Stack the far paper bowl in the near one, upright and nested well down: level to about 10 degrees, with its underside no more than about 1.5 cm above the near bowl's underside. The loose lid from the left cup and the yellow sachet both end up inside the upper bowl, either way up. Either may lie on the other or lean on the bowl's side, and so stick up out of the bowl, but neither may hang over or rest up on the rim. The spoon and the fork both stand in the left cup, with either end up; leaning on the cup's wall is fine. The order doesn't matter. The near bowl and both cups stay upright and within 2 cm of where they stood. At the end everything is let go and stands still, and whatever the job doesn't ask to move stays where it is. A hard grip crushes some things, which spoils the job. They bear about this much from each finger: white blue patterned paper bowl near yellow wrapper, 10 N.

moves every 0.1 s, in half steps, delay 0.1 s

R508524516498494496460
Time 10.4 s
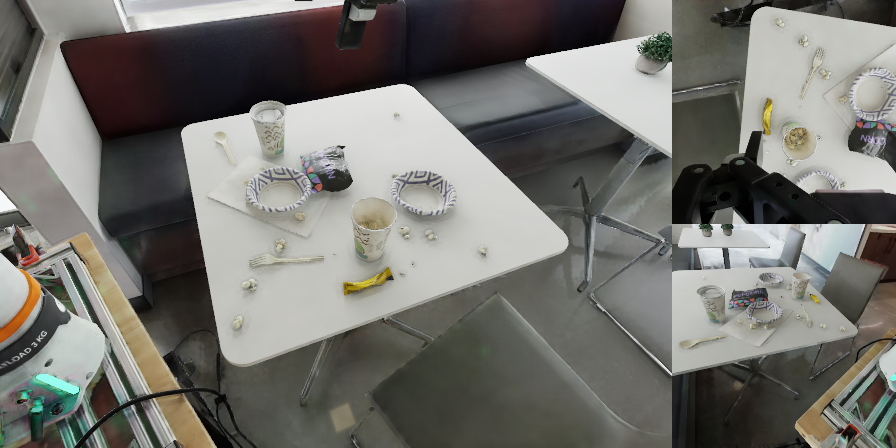C549 R495536341480598502454489588088e396475299

R516548532494490490460
R522572546492486486460
R518566538492486488460
R518570538490486486460
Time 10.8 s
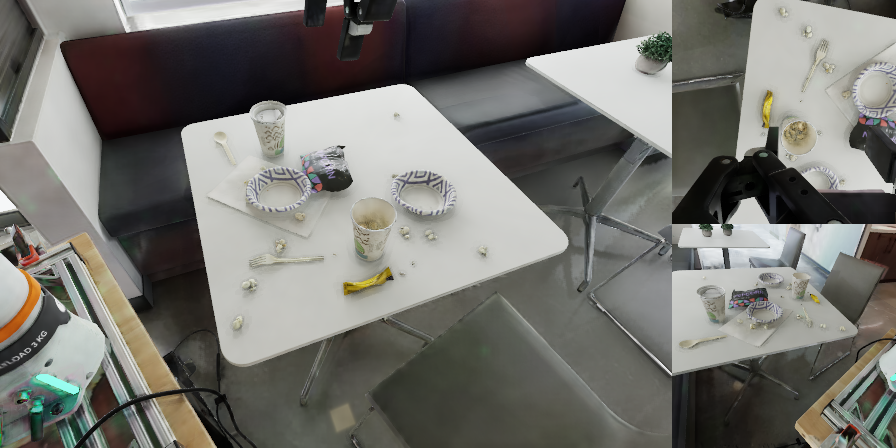C549 R497542345484599500450492586061e396475300

R522570538490486484466
R524574542490484482475
R518560534492488486485
R518562536492486486495
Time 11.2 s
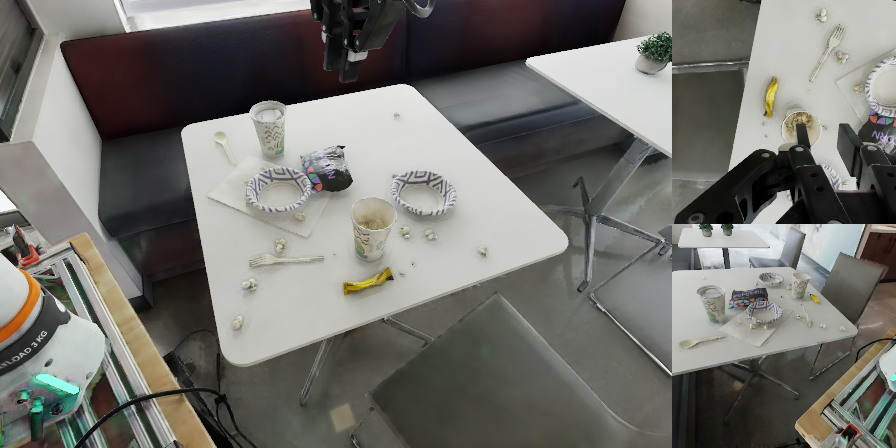C549 R500552352490599495443498582024e398475302

R522566538492486484500
R524574544492486480500
R518560534492488484500
R518564536492488484500
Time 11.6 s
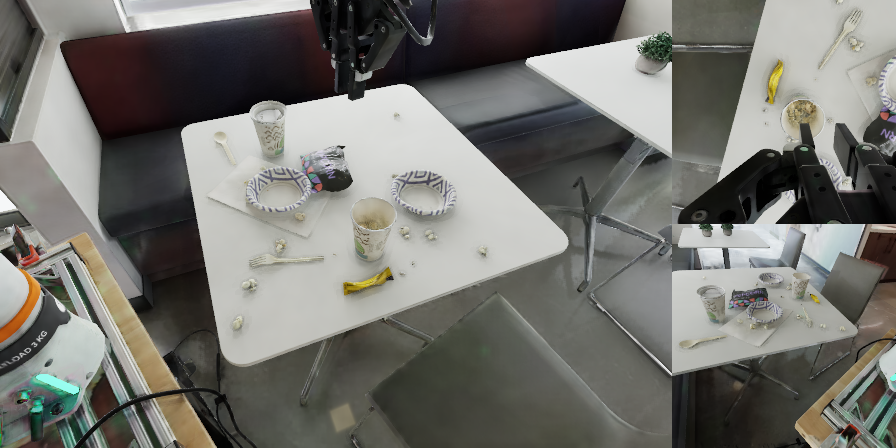C549 R503562358498600491437505578022e401476305

R522564538492488484500
R526572546490488482500
R520560536492490486500
R520564540492490484500
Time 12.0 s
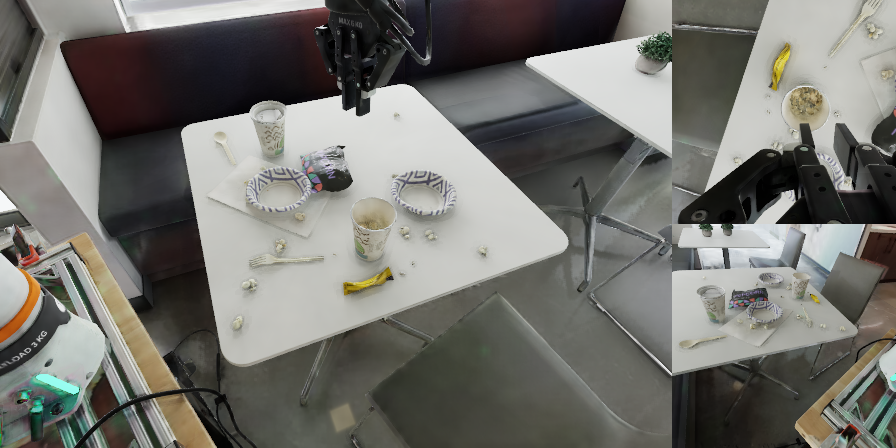C549 R506571364505599487432513573022e404476309

R522566542492488484500
R526572546492486482500
R518558538494490486500
R520562540494490484500
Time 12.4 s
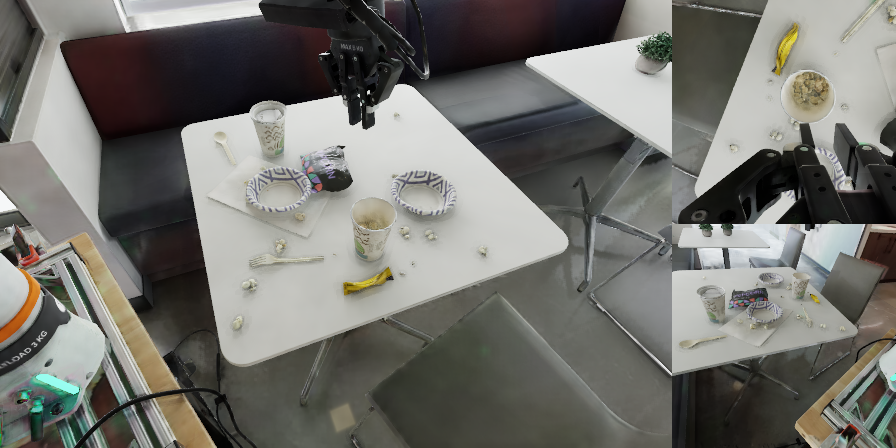C549 R509581371513598484429520567022e408477314

R524564542492488484500
R526570548492486482500
R520558540494490486500
R520562542494490486500
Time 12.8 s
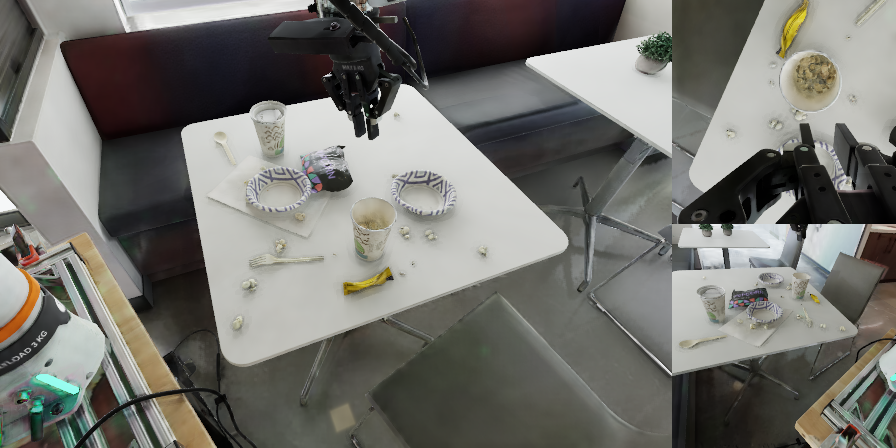C549 R512590377521596481426528561022e413479319

R524564544494488484500
R530568552492486482500
R524556544494490486500
R526560548494488486500
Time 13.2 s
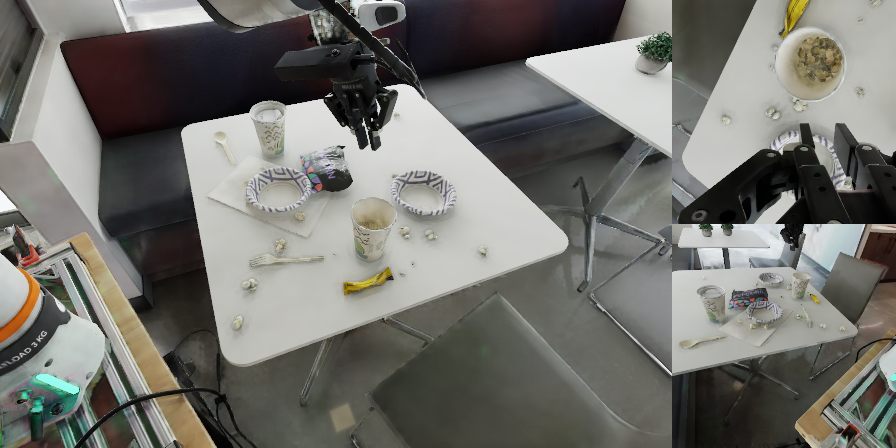C549 R514600383528594479424535555022e418482325

R532560552494488484500
R536566558494486482500
R532556548496490484500
R534560550494490484500
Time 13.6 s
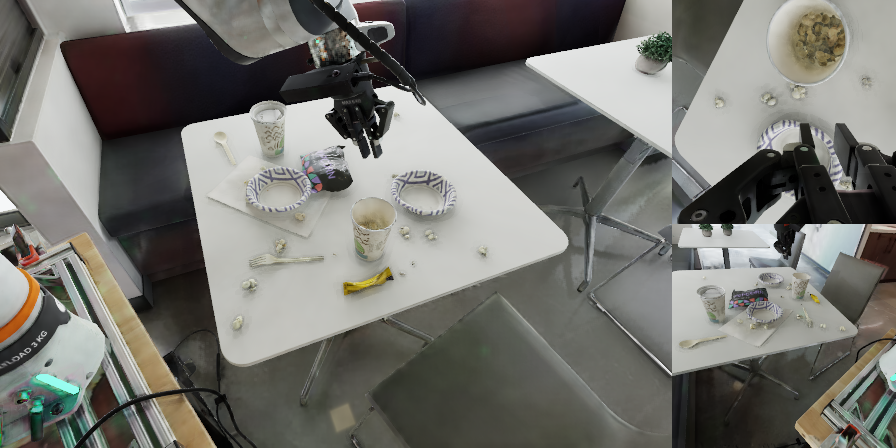C549 R516610389536591478423542548022e423486332

R538562552494488484500
R540568556494486482500
R536556548496490484500
R536560550494488484500
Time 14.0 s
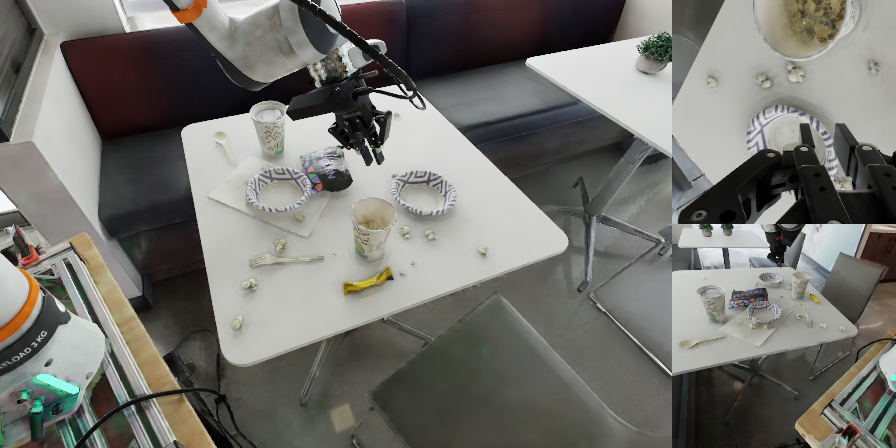C549 R519619396543588478422548541022e427492339

R538562552494488482500
R540564556494486482500
R536556548496488484500
R534552546496490486500
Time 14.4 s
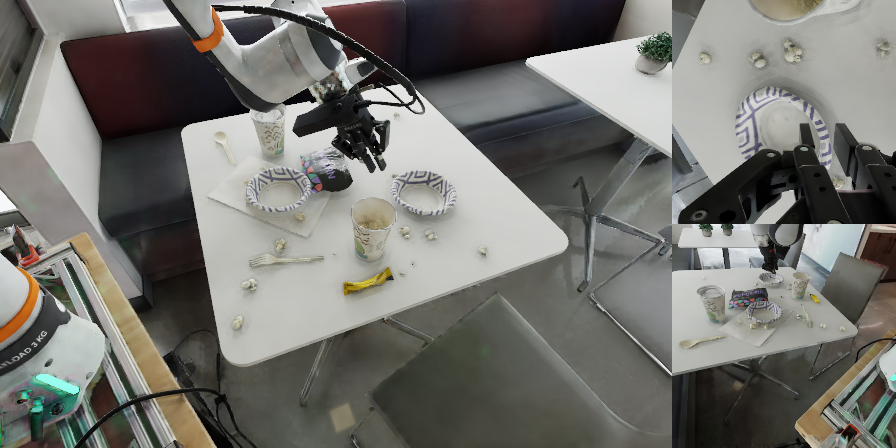C549 R522629402550584478423555534022e431499347

R534542540496492486500
R532534538498492486500
R530530534498492488500
R526524528498494490500
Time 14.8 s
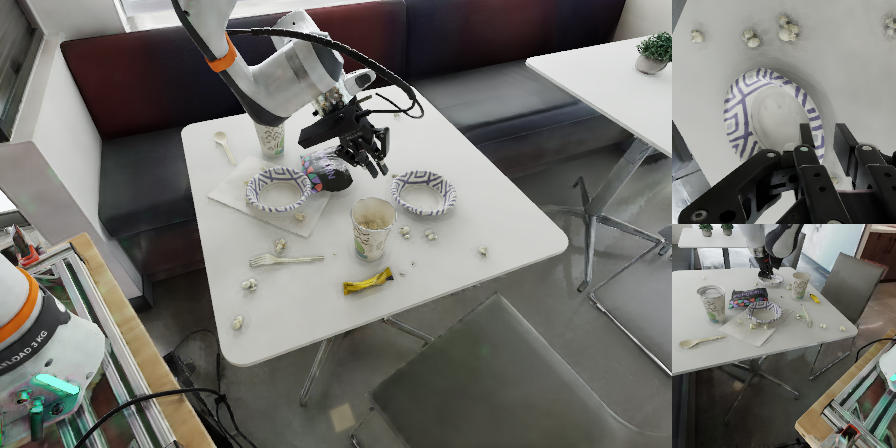C549 R524636407555581478425559528022e433506353

R524520524500494490500
R522514522500496490500
R520512520500496492500
R518512520500496492500
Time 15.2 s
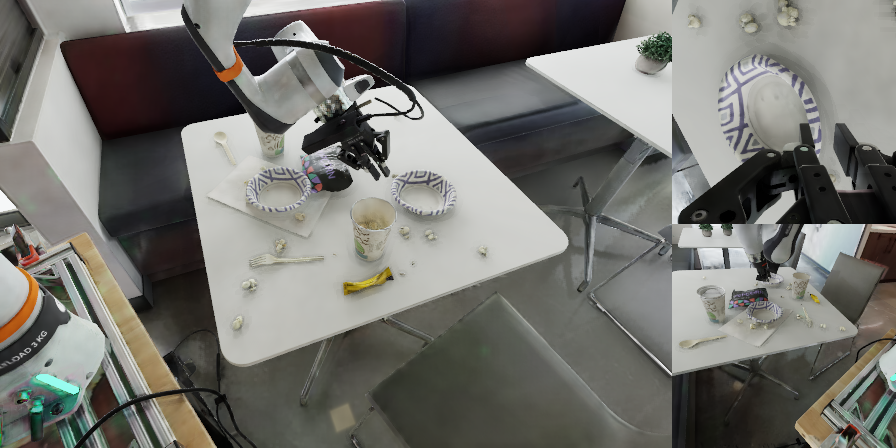C549 R526640409558579478425562525022e433510356

R518512518500496492500
R516508514502496492500
R514504512502498494500
R512500508
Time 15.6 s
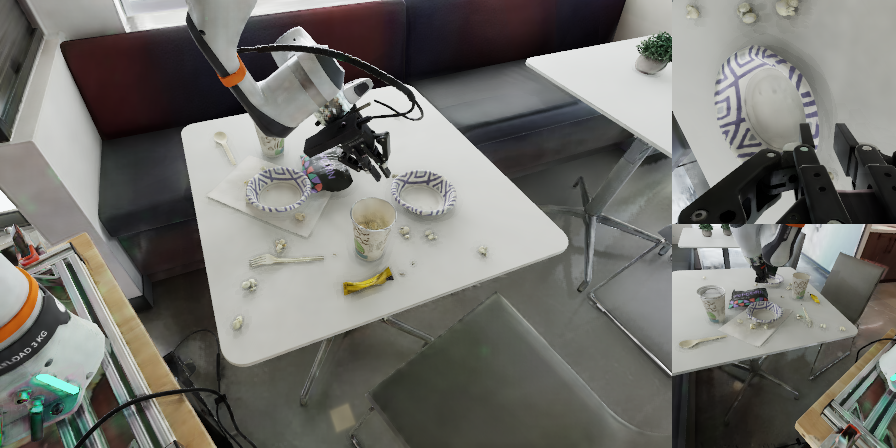C549 R527642411559578479426563524022e434512358

R512496508
R510494506
R510496506
R508496504
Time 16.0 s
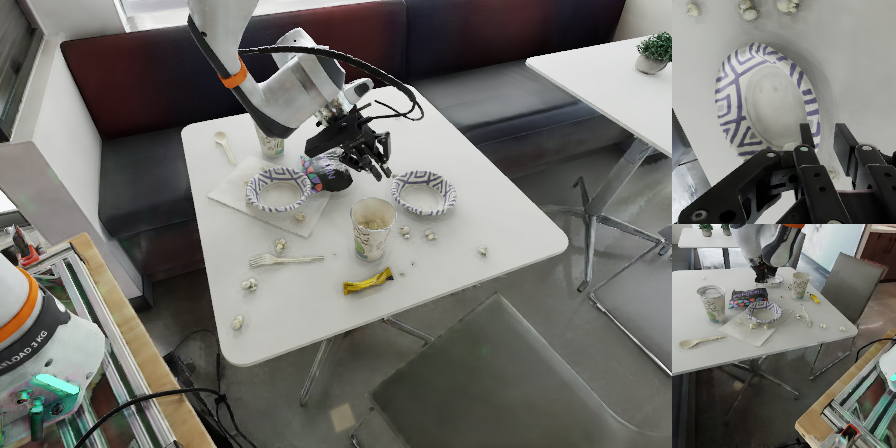C549 R527642411560577479427564524022e434513358

R504500504
hold
hold
hold
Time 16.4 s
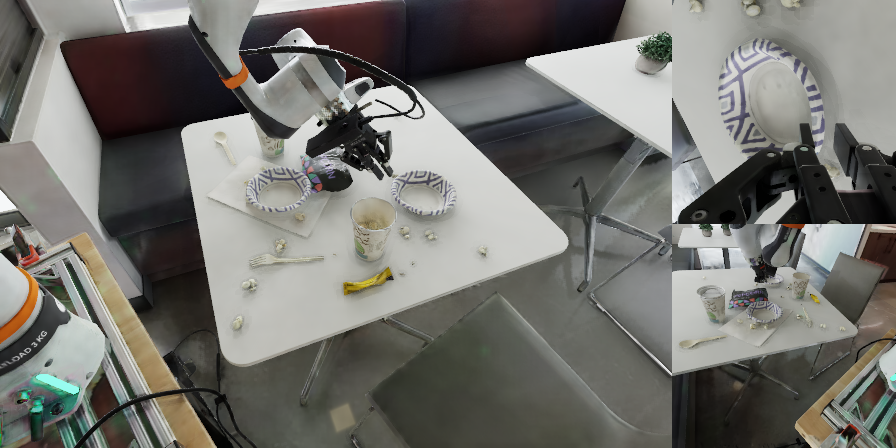C549 R528641412561577480427564524022e434513359

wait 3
R514514504
R528530508
R538544504
R542552500
R534544496
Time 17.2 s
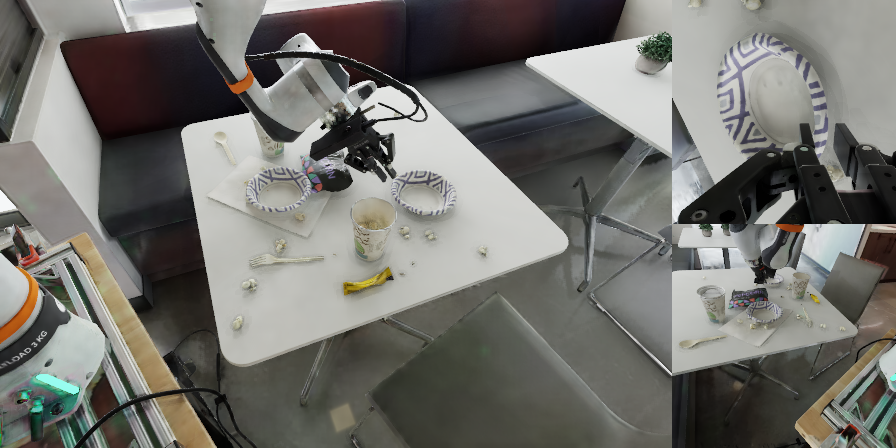C549 R531644412562576480428565524022e435516360

R532538496
R526530498
R524524498
R518518500
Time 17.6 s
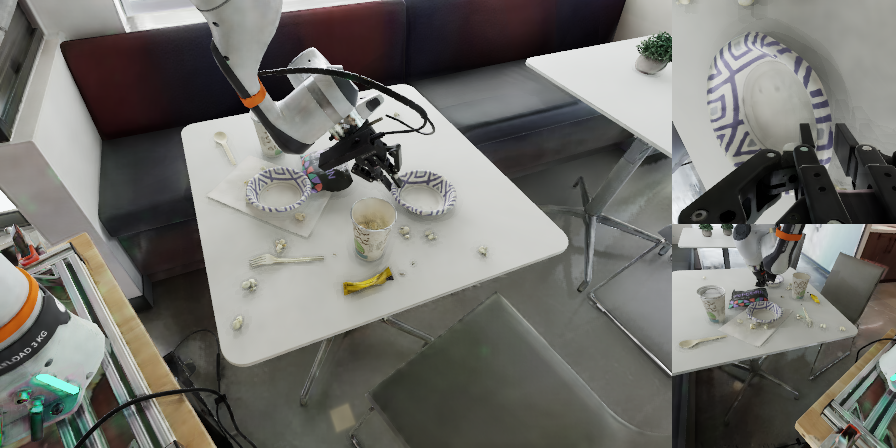C549 R535650412562576479428565524022e438521361

R516516498
R514514498
R514516496
R512514496
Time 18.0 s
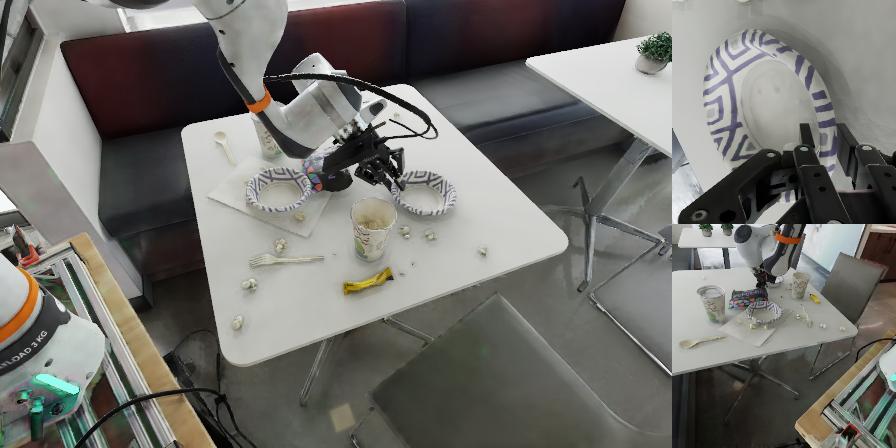C549 R537652411562576479428565524022e439524362

R512514496
R512514496
R510510498
R508508498
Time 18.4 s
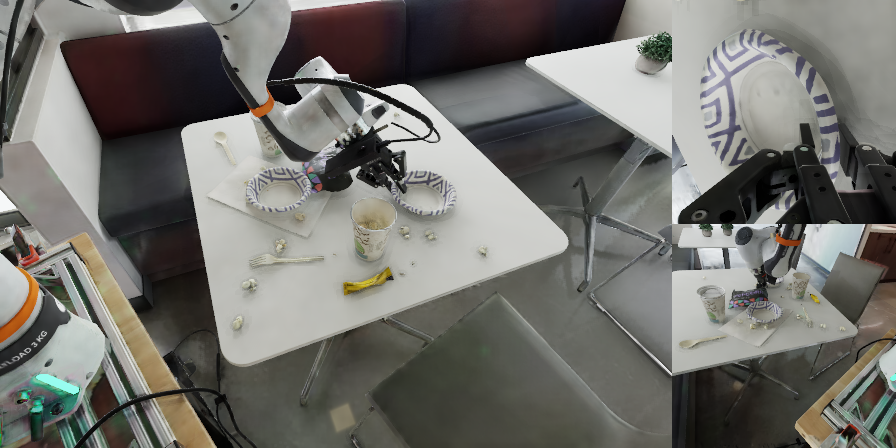C549 R538654411562576479428565524022e440525362

R506508498
R504508496
R502508496
R502508496
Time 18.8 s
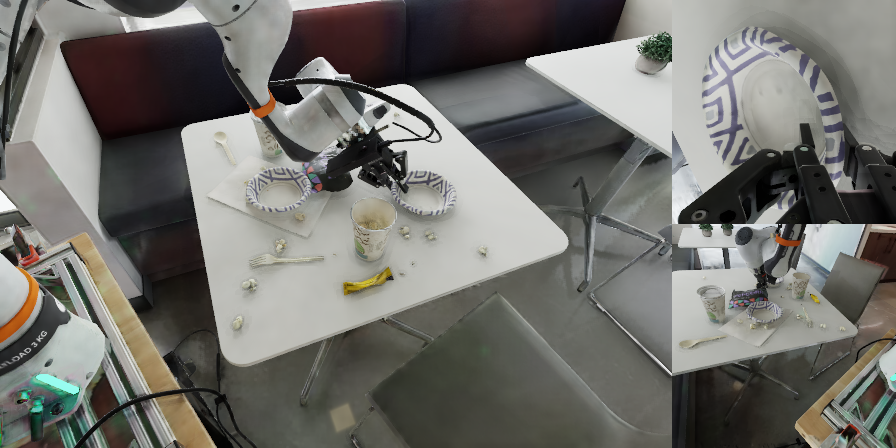C549 R539654411562576480428565525022e440526362

R500508498
R498508498
R496508500
R494508500
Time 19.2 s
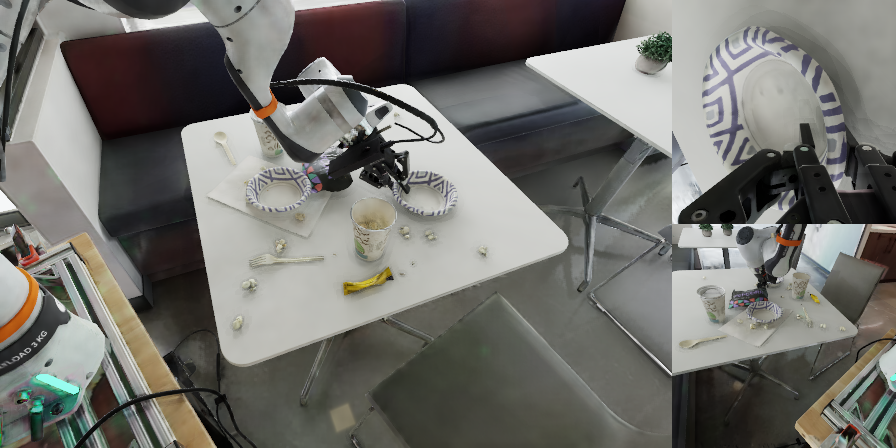C549 R540654411562576480428565524022e441526362

R494508500
R494508500
R492508500
R496506500
R500506500
R500506500500502502492
R500506500500502502492
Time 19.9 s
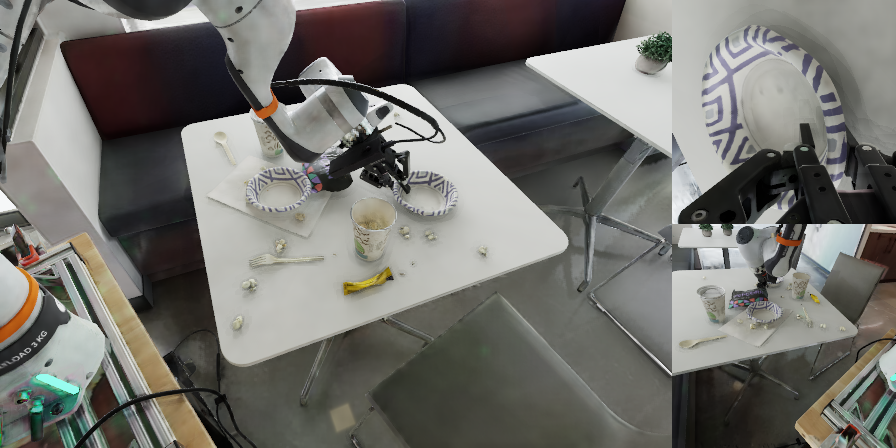C549 R540654411562576480427565523021e441526361

R498504500500502502493
hold
hold
hold
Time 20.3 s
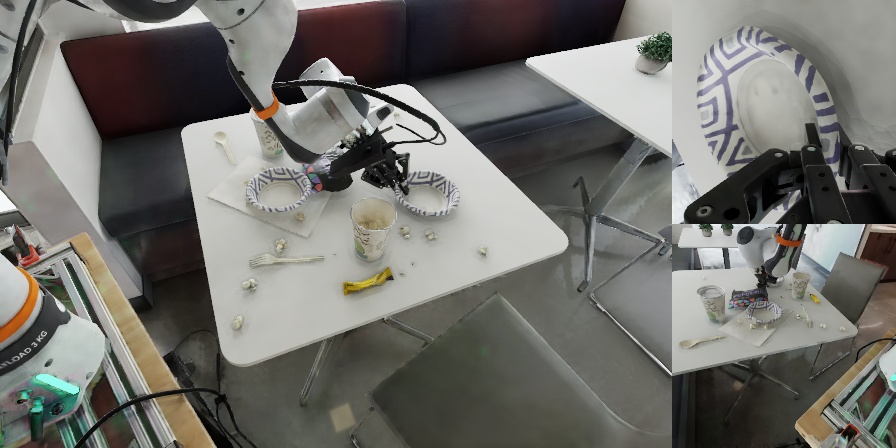C549 R540654411561577480427564524014e442526361

hold
hold
hold
hold
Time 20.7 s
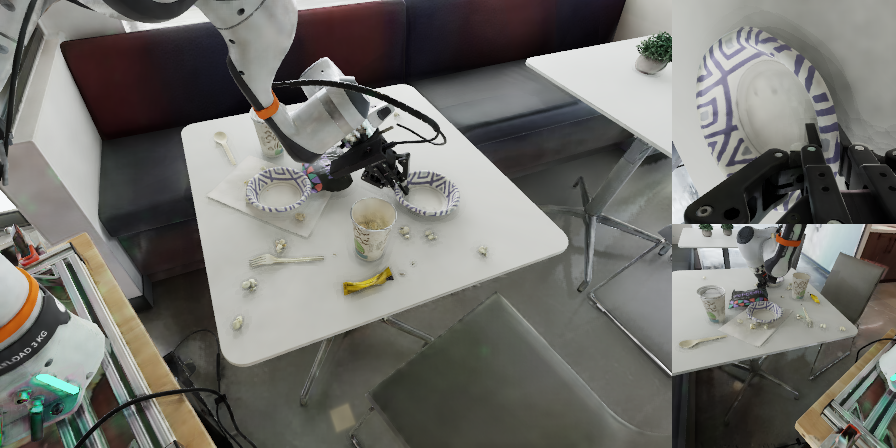C549 R540654411561577480427564524014e441526362

R500496500494500486500
R502494500490500470500
R506490498486500456500
R508486498484502448500
R508488496488502458500
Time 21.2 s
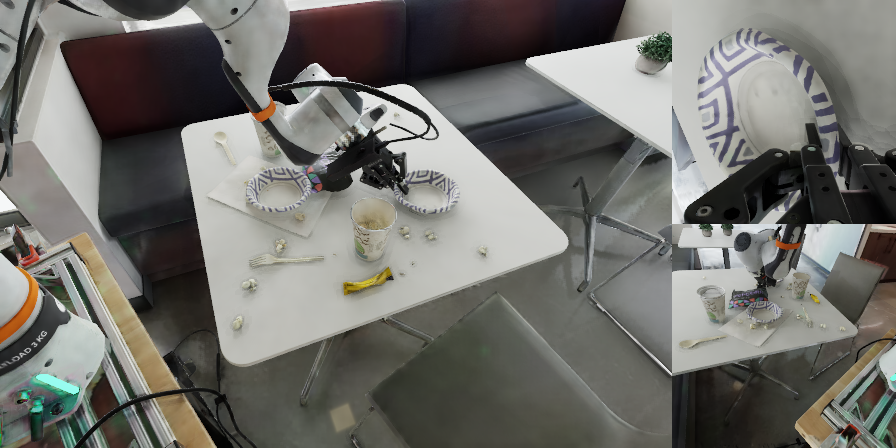C549 R540654411568569477434572521014e438528365

R510488496492500472500
R512476496498500484500
R512462496500500490500
R512448496502500492500
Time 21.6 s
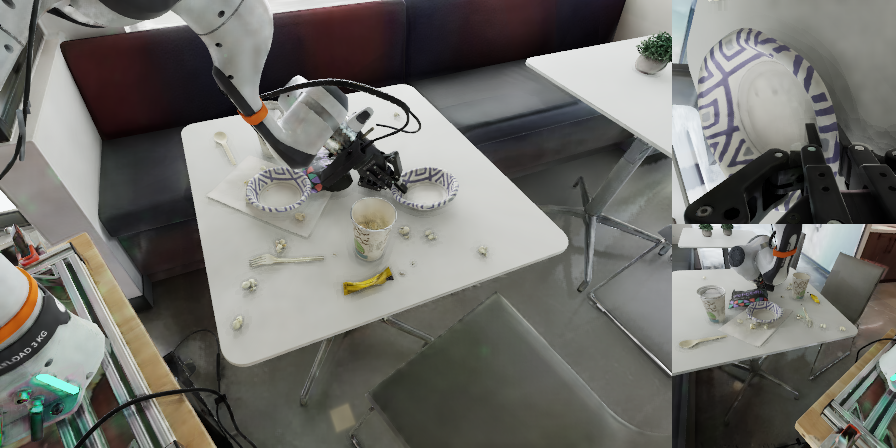C549 R540654411575560474442580518014e433531370

R512434496502500492500
R512434496502500492500
R508440494500500492500
R504448492500500494500
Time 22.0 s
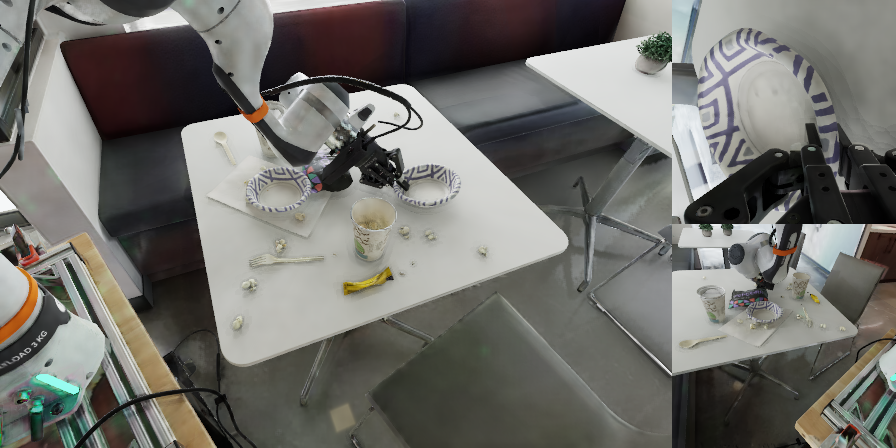C549 R541651412576560474443580519014e433530369

R502456488498500494500
R502460488498500494500
R502460488498500494500
R500462488498500494500
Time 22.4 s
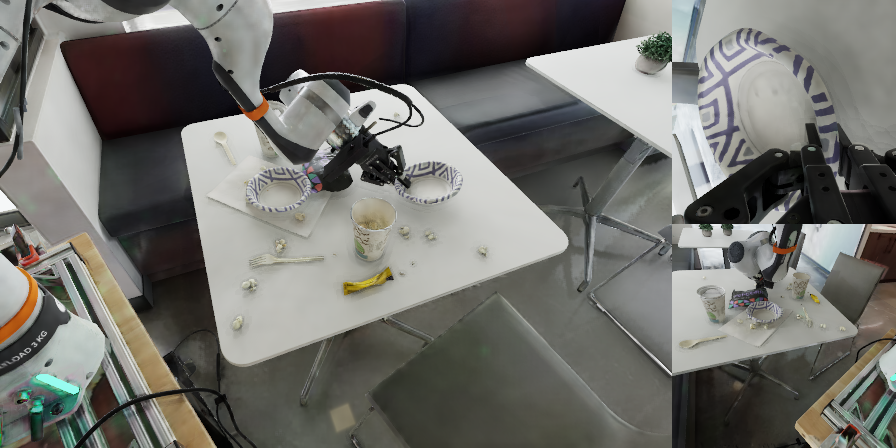C549 R541650412576559474444581519014e433529369

R496470490
R492482492
R494494496
R496502498
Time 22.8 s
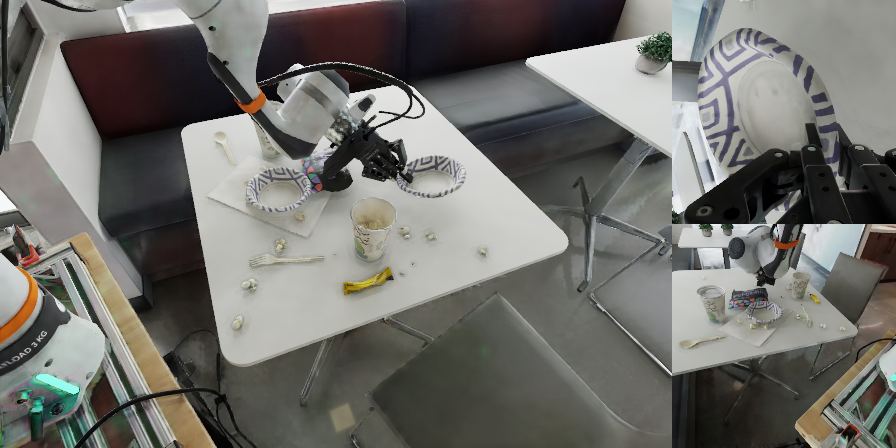C549 R541645411578558474445582518014e431526368

R502506500
R504506502
R506504502
R506504504
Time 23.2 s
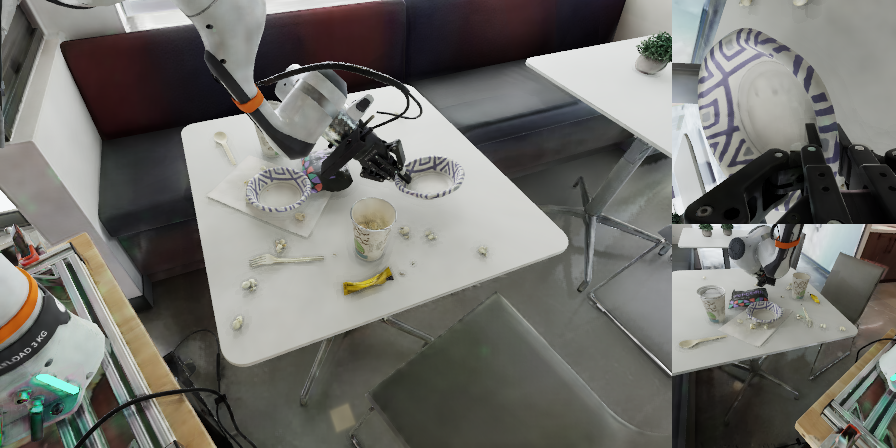C549 R540645410577557474446582518014e431525368

R506504504
R504504504
R504504504
R504504504
R504504504
R482470504500496502500
R460434504500492506500
R426406502502488510500
R394386494502486514500
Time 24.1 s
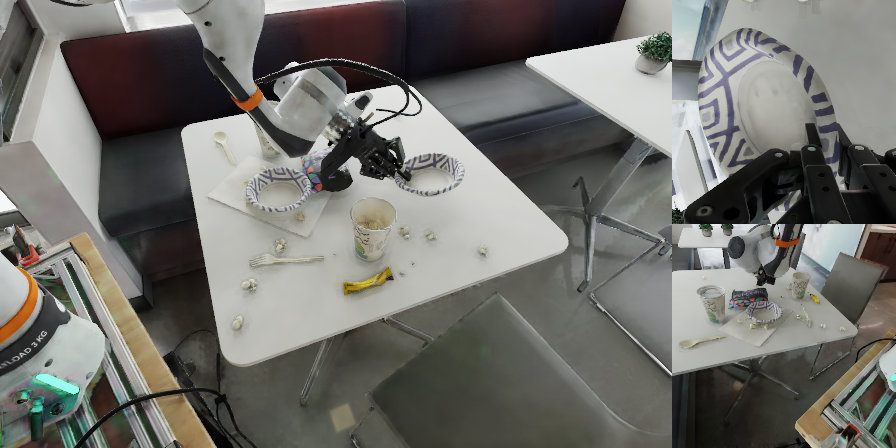C549 R540642411578557475446582518014e430523367

R376394486500486518500
R370412478500486520500
R374432472500486520500
R376452472500486520500
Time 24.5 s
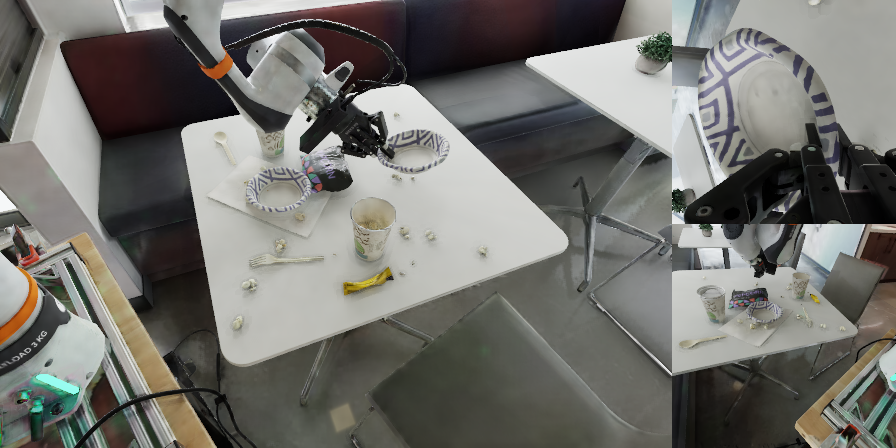C549 R527628413577560480442580516014e423508362

R376464474500486520500
R376472480500484520500
R376478482500484518500
R376482484502484518500
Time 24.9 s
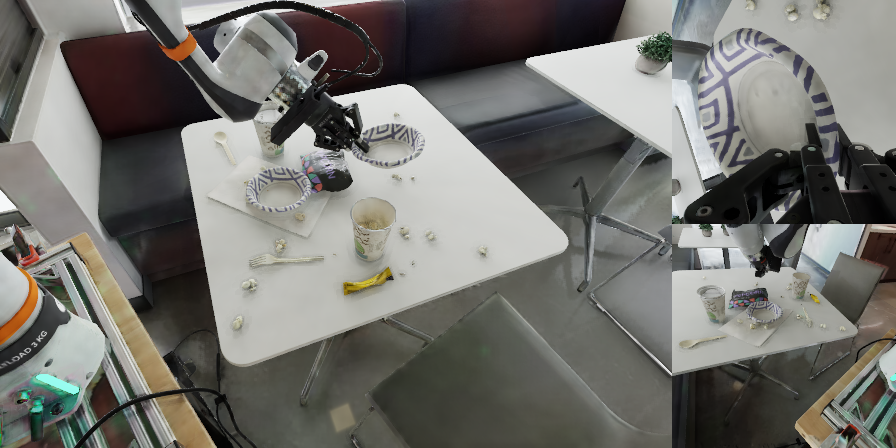C549 R512624411575565484437576512014e417498355

R378486484502486516500
R378488486502486516500
R378490486504486516500
R380492486504486516500
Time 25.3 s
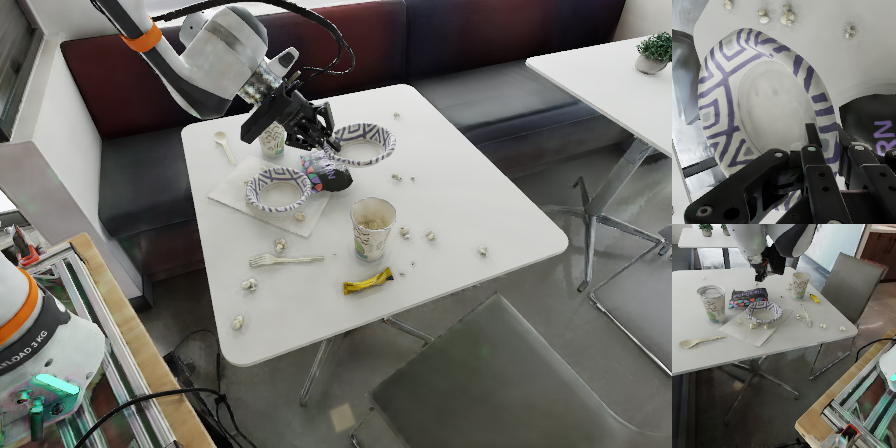C549 R497624411572569488432573508014e412493350

R382496486504488516500
R382500486504488516500
R384504488506488514500
R386512488506488514500
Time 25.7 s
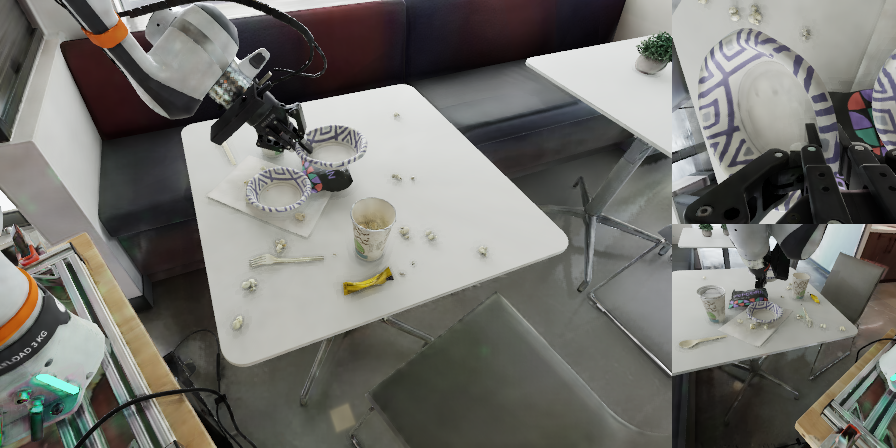C549 R482625410569572492428569504014e408489345

R388520488506488514500
R396522488504488514500
R420516490504492512500
R434512492504492512500
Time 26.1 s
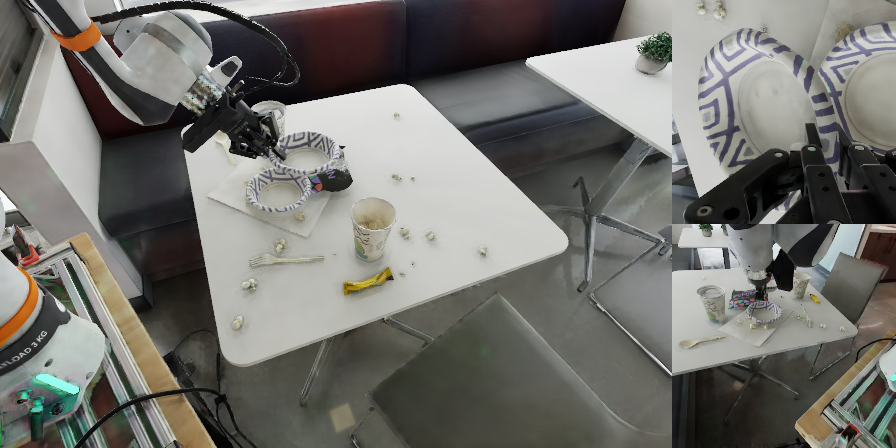C549 R468629409566575496425566501014e406487344

R442510496506494510500
R446510496506494510500
R450508496504494510500
R454508496504494510500
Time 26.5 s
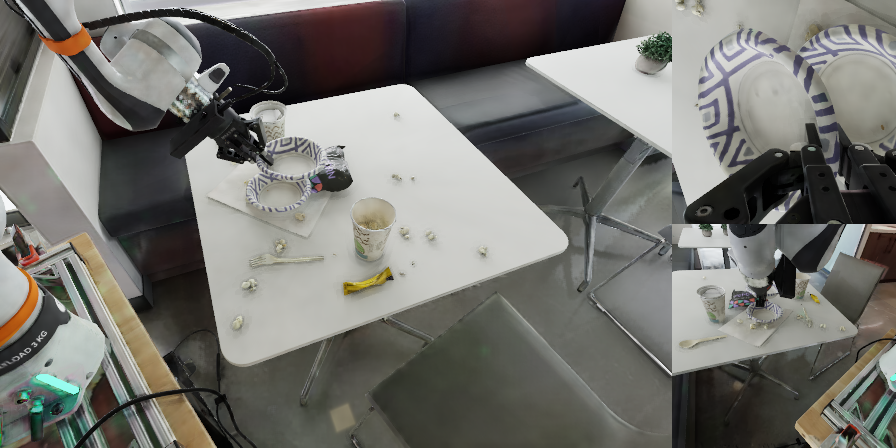C549 R461632409564577498423564499014e405487344

R460504496504496508500
R464504498504496508500
R464504498504496508500
R466504498504496508500
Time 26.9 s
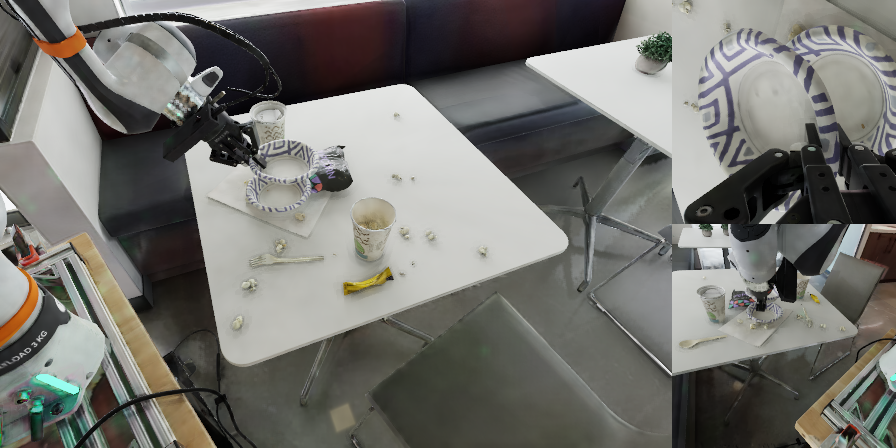C549 R457633409562578499422562498014e404487344

R466504498504496506500
R472502498504496506500
R476500498504498506500
R480498498502498506500
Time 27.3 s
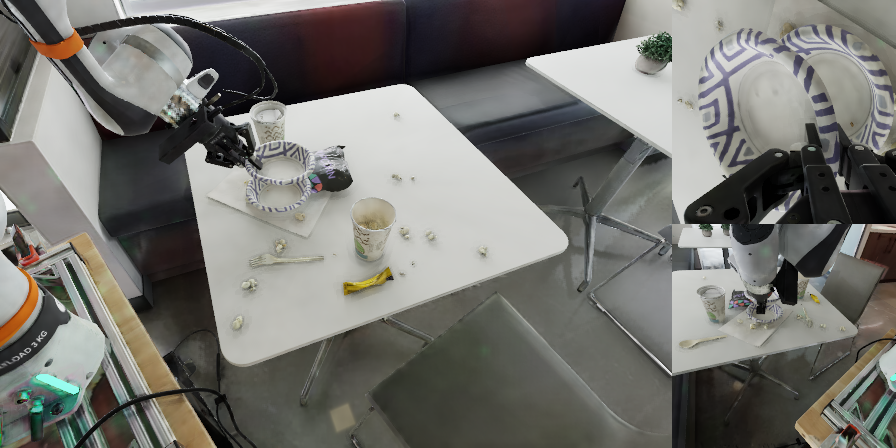C549 R455634408562579500421562498014e404487344

R482498500502498506500
R482498500502498506500
R482498500502498506500
R486496498
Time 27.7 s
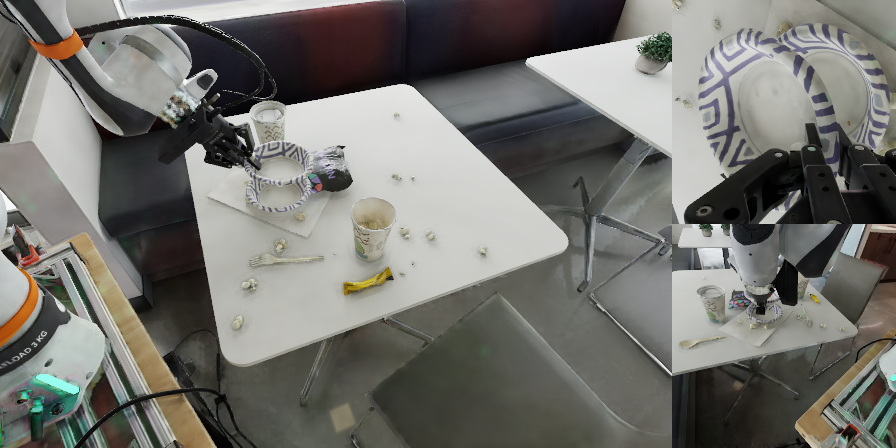C549 R454635409561579501421561497014e404487344

R490496496
R496494496
R498494496
R500496498
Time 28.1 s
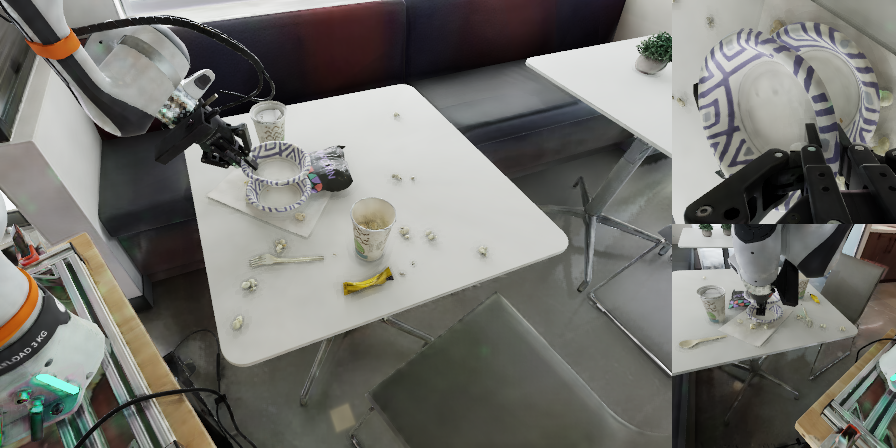C549 R453634409560580502420560497014e403487343

hold
hold
hold
hold
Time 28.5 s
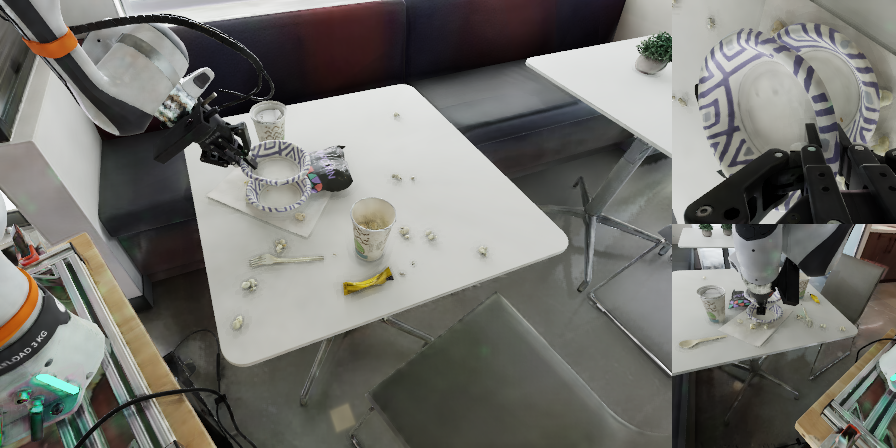C549 R453634408560580502420560498014e403486343

hold
hold
hold
R502518500
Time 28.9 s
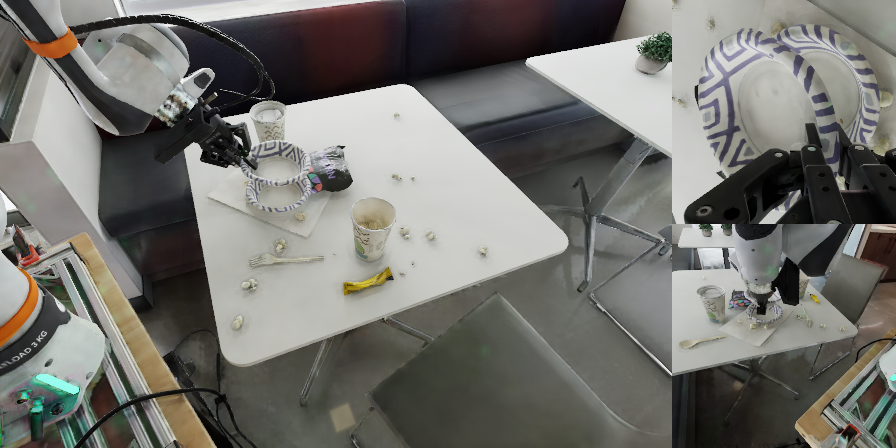C549 R453634408560580501420560498014e404486343

R502534498
R502546496
R504554498
R506552502
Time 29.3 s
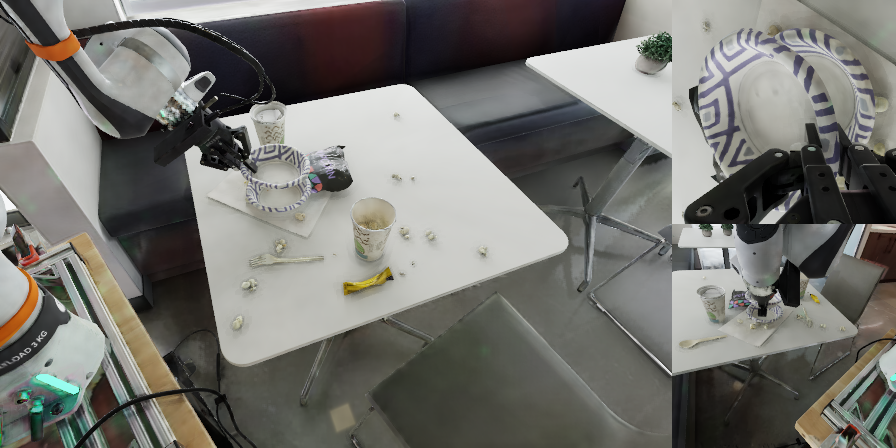C549 R452636407559581501419559497014e404487344

R508548506
R510540512
R510532516
R510524518
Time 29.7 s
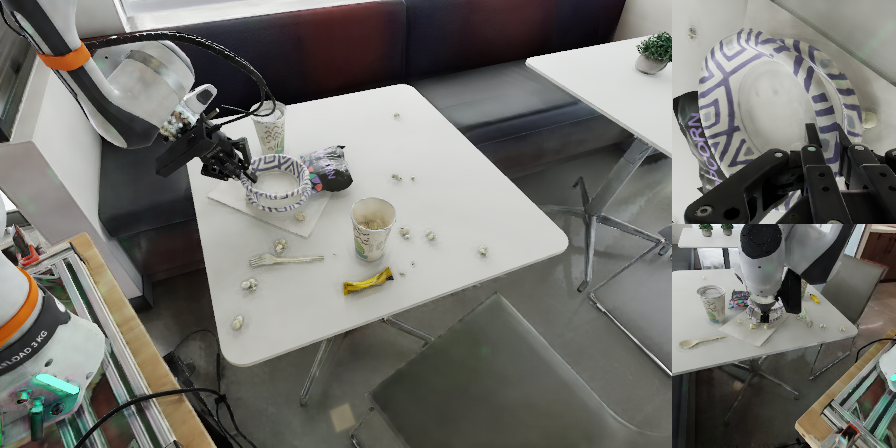C549 R452641405559581500419559496014e405489347

R510518518
R496508516504500496518
R484502516504500496518
R476498512504500498516
